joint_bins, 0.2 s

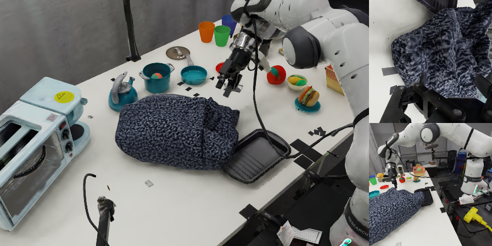R joints -20 58 -12 -66 47 83 -52, 619 -124 125, -17 78 -61, -11 60 79, 89. Camera -95 690 977, 55 -49 -68, -66 -75 0

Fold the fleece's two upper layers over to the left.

125 137 131 139 130 123 130 255
